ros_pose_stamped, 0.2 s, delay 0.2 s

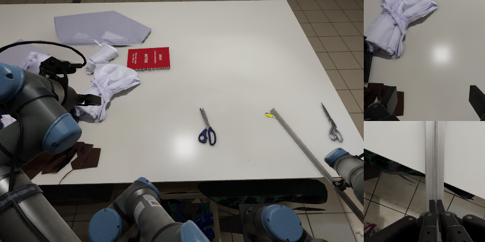R 157 -697 27, 9 2 -100, 41 -91 2, 4. L 376 364 415, 47 -2 -88, -1 -100 1, 88. Camera -4 41 949, 49 -1 -87, -3 -100 0
right_pose: {position: {x: 0.1571, y: -0.6970, z: 0.0270}, orientation: {x: -0.976, y: -0.212, z: -0.049, w: 0.001}}
right_gripper: {position: 0.0036}
left_pose: {position: {x: 0.3763, y: 0.3640, z: 0.4149}, orientation: {x: 0.971, y: -0.003, z: 0.241, w: 0.007}}
left_gripper: {position: 0.0876}

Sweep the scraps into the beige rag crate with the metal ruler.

right_pose: {position: {x: 0.1474, y: -0.6719, z: 0.0269}, orientation: {x: -0.968, y: -0.246, z: -0.043, w: 0.000}}
right_gripper: {position: 0.0000}
left_pose: {position: {x: 0.3763, y: 0.3640, z: 0.4150}, orientation: {x: 0.971, y: -0.003, z: 0.241, w: 0.007}}
